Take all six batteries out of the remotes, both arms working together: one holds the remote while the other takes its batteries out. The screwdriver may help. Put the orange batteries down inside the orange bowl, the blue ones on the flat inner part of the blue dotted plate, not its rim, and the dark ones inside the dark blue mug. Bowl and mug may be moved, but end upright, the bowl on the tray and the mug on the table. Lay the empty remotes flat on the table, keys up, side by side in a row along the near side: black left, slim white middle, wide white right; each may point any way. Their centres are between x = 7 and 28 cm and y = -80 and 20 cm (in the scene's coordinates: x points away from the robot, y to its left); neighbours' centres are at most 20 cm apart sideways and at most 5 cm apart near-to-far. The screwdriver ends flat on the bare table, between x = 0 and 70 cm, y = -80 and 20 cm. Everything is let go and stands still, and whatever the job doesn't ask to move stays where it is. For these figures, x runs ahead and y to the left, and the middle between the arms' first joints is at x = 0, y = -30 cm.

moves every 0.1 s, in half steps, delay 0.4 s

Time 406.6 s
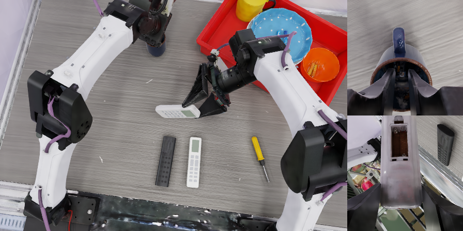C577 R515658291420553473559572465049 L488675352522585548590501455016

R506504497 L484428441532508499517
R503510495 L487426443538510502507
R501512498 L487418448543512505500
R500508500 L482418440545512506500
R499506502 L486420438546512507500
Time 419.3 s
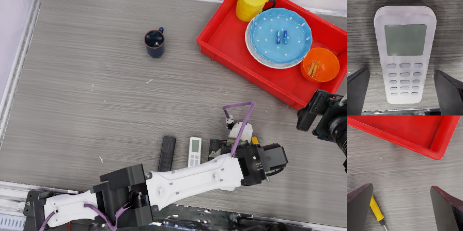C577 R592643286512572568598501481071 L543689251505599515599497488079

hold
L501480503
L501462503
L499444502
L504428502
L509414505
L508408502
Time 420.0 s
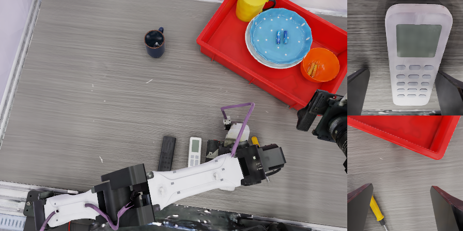C577 R592643286512572568598501481071 L541690251500599514599501488079

L499406502
L491408500
L489432499
L484438496
L480446496
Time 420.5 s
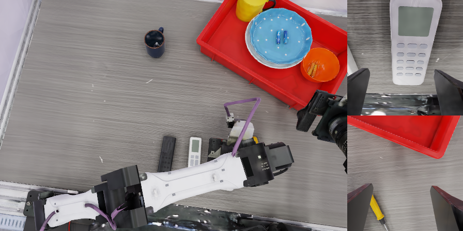C577 R592643286512573568598501481071 L541680251501599514599501489079

L481444497
L486438497
L488432498502500492500
L489430499503500490500
L491432500503500490500
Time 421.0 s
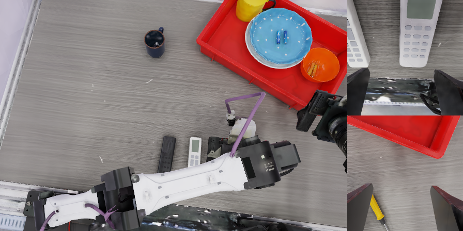C577 R592643286512573568598501481071 L538672250498599513599504488079

L494432499504500488500
L494432499504500488500
L497434501505500487500
L499438502505500487500
L501446503504500488500
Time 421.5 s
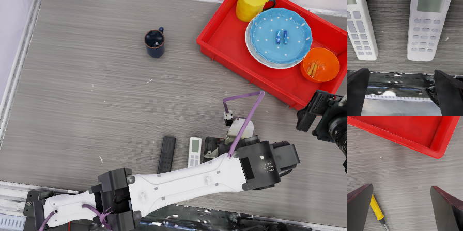C577 R592643286512573568598501481071 L536669249495599513599506488079

L502452501504500488500
L504454502504500488500
L505454503504500488500
L505458503504500488500
L504468502503500490500
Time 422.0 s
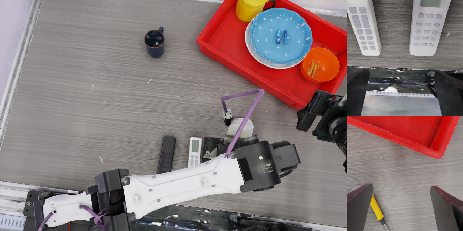C577 R592643286512573568598501481071 L535667249496599513599506489079

L505480503501500494500
L505494503
L504508502
L502514501
L500516500
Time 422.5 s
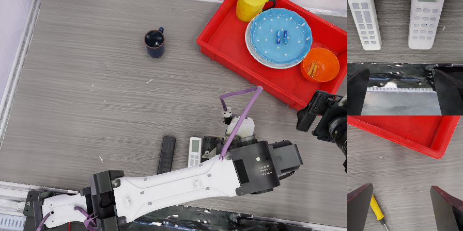C577 R592643286512573568598501481071 L535661249500599514599501489079

L500516500
L500516500
L500516500
L500516500
L500514500
L500514500
L500508500
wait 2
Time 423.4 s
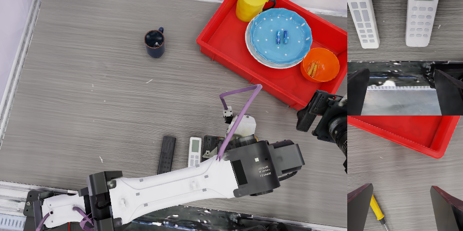C577 R592643286512573568598501481071 L535659249502599514599500489079

hold
hold
hold
hold
hold
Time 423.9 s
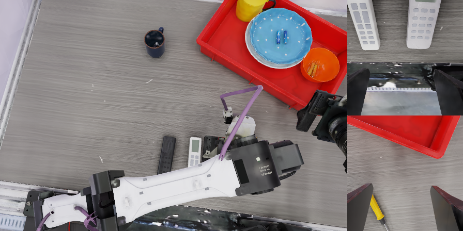C577 R592643286512573568598501481071 L535661249501599514599501489079

hold
hold
hold
hold
hold
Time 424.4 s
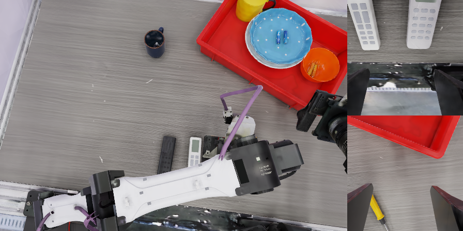C577 R592643286512573568598501481071 L535661249501599514599501489079

hold
hold
hold
hold
hold
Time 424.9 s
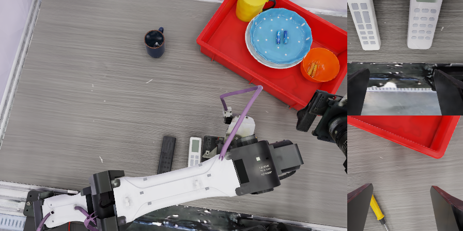C577 R592643286512573568598501481071 L535661249500599514599501489079

done
